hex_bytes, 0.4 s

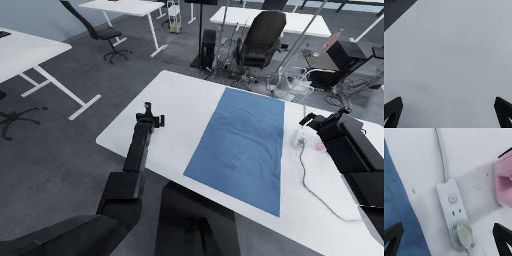R 604 478 268, 38 86 34, 64 1 -77, 99. L -237 517 391, -7 54 84, 99 13 0, 100. Base. Camera 590, -1 86 51, 100 1 0

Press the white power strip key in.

7BD8188237F07DF7F202180080080080080080001E800800800
